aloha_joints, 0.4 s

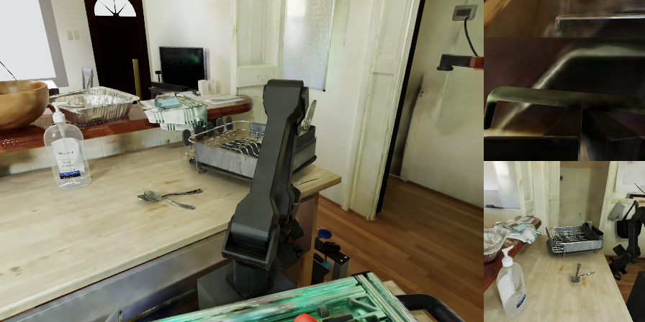R joints -58 128 22 43 -18 130, 191 -203 -119, 48 -19 -85, 11 98 -16, 0. Camera -337 258 451, 75 -54 -39, -58 -81 0
[-1.011, 2.242, 0.378, 0.752, -0.313, 2.271, 0.00]

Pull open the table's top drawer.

[-1.088, 2.196, 0.385, 0.605, -0.315, 2.166, 0.00]
